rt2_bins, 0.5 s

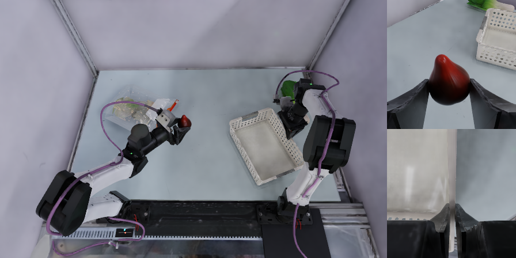R 304 -362 80, 2 8 -100, 36 -93 -7, 6. L 298 73 189, 68 -73 -6, -74 -68 0, 49. Camera -171 9 958, 50 3 -86, 1 -100 -3

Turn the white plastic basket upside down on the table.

0 129 128 130 128 126 130 255 128 128 128 128 128 128 138
